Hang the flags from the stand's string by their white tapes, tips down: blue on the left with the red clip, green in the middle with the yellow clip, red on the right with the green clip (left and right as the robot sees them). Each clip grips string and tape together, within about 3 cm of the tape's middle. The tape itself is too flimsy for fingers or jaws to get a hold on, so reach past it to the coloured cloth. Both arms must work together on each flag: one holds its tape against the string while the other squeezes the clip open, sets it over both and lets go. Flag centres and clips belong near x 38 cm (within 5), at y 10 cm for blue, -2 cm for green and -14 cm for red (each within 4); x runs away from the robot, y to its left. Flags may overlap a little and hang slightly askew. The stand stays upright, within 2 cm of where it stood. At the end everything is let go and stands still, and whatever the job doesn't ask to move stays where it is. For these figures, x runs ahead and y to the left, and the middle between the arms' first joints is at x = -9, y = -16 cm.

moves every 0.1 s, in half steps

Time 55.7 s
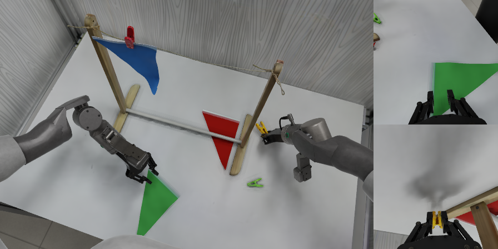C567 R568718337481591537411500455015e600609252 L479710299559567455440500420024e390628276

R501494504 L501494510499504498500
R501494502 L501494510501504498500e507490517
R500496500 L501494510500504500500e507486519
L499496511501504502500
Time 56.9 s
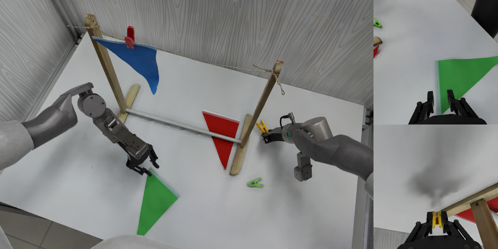C567 R568717337481591538410500456015e601608252 L480707304556566450433500425024e395626283

hold
hold
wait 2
R505490503 L501510496
R507482504 L502522493
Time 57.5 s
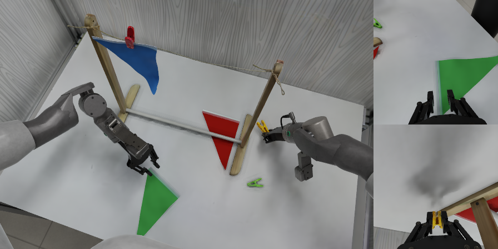C567 R569716338481591537410500456015e601607252 L480708303556566450433501426024e395626283

R508482506 L500526494501502502500
R505482505 L500526494
R507480504 L502528493
R505482505 L500526494e509498510
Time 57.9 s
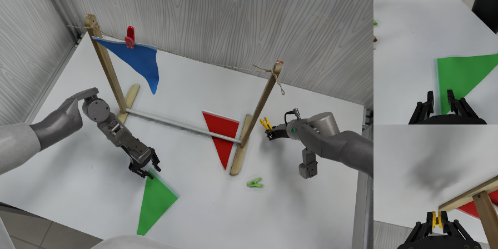C567 R570713338481591537410500456015e602605252 L480713302555567450432500426024e397628283

R505482505 L500526494500502500500e510496512
R507480504 L501528496
R507482504 L503524495
R507480504 L501526496
